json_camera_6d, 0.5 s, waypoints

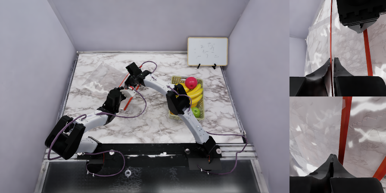R -131 -73 1092, -46 4 89, 73 58 35, 0. L -173 -44 975, 11 -66 74, 55 66 51, 2. Camera 951, 1 -49 -87
{"right": {"position": [-0.131, -0.073, 1.092], "rotation": [0.502, -0.814, 0.293, 0.735, 0.580, 0.352], "gripper": 0.000}, "left": {"position": [-0.173, -0.044, 0.975], "rotation": [0.827, -0.353, -0.437, 0.551, 0.664, 0.506], "gripper": 0.002}}

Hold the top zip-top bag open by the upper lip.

{"right": {"position": [-0.140, -0.078, 1.081], "rotation": [0.492, -0.816, 0.303, 0.717, 0.577, 0.390], "gripper": 0.000}, "left": {"position": [-0.166, -0.065, 0.953], "rotation": [0.809, -0.324, -0.490, 0.573, 0.617, 0.539], "gripper": 0.000}}
